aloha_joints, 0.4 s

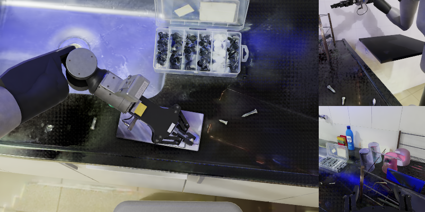R joints -50 29 92 -123 53 44 65, 258 -439 240, 90 33 -27, 34 -94 -1, 70. L joints -92 33 130 -82 -80 -33 -65, 316 -19 36, -48 -83 -28, -87 50 -1, 5. Camera 157 9 861, 27 4 -96, 2 -100 -4
[-1.602, 0.582, 2.268, -1.428, -1.398, -0.579, -1.138, 0.08, -0.873, 0.515, 1.602, -2.154, 0.917, 0.761, 1.126, 1.00]

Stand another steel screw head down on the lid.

[-1.596, 0.586, 2.264, -1.426, -1.395, -0.579, -1.139, 0.26, -0.873, 0.515, 1.602, -2.154, 0.917, 0.761, 1.126, 1.00]
